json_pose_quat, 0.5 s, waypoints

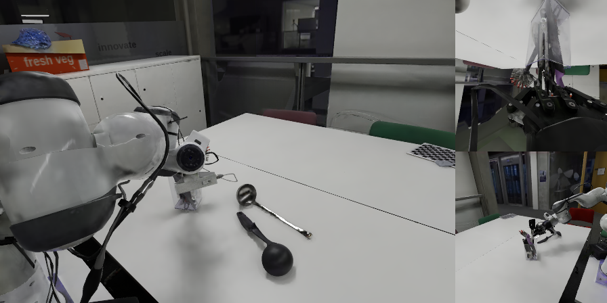R 567 93 216, 49 76 -42, -86 51 -8, 28. Camera 36 -657 643, 65 64 -41, 68 -73 -6
{"arm": {"position": [0.567, 0.093, 0.216], "rotation": [0.484, -0.436, 0.722, 0.235], "gripper": 0.028}}

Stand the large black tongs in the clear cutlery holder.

{"arm": {"position": [0.566, 0.092, 0.218], "rotation": [0.485, -0.437, 0.721, 0.231], "gripper": 0.068}}
